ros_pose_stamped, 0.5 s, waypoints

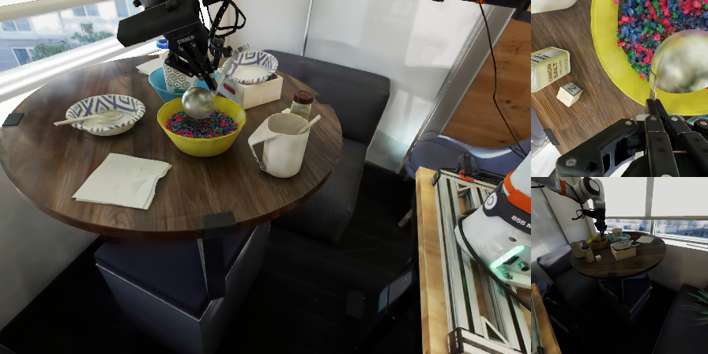R 651 39 105, -34 -27 -90, 88 24 -41, 3. Camera 352 534 364, 22 -71 -66, -92 -38 10
pose: {position: {x: 0.6506, y: 0.0394, z: 0.1054}, orientation: {x: -0.577, y: -0.786, z: 0.216, w: 0.060}}
gripper: {position: 0.0029}

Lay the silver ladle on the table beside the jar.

pose: {position: {x: 0.6307, y: 0.0383, z: 0.1688}, orientation: {x: -0.603, y: -0.784, z: 0.144, w: 0.005}}
gripper: {position: 0.0000}
